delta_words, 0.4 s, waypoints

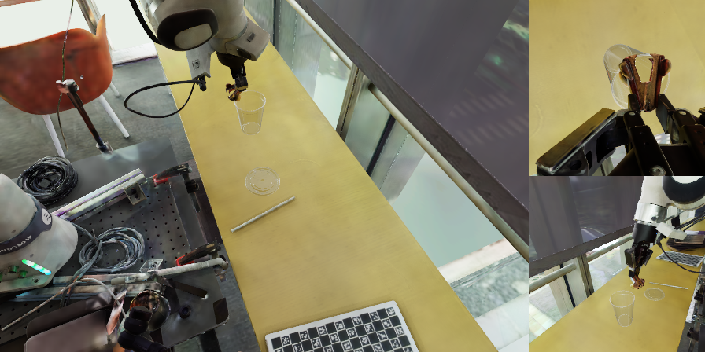R -64 541 708, 6 95 30, -26 -27 92, 24. Camera 756, 0 80 60, 100 0 0

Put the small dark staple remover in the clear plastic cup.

R right 26 down 9 away 45 tipnear 7 ccw 17 tipright 10 close 24
